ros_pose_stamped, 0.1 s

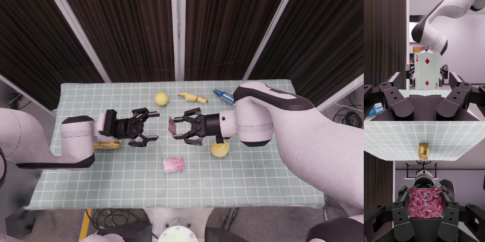R 446 37 215, -8 96 -26, -100 -8 0, 51. L 444 110 230, 8 -96 25, -100 -9 0, 78. Camera 189 -4 894, 39 4 -92, 9 -100 0
right_pose: {position: {x: 0.4463, y: 0.0372, z: 0.2148}, orientation: {x: -0.585, y: 0.536, z: 0.447, w: 0.413}}
right_gripper: {position: 0.0509}
left_pose: {position: {x: 0.4442, y: 0.1102, z: 0.2302}, orientation: {x: 0.450, y: -0.413, z: 0.584, w: 0.535}}
left_gripper: {position: 0.0781}

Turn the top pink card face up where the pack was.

right_pose: {position: {x: 0.4471, y: 0.0364, z: 0.2137}, orientation: {x: -0.583, y: 0.536, z: 0.448, w: 0.415}}
right_gripper: {position: 0.0346}
left_pose: {position: {x: 0.4433, y: 0.1101, z: 0.2296}, orientation: {x: 0.451, y: -0.409, z: 0.584, w: 0.536}}
left_gripper: {position: 0.0784}
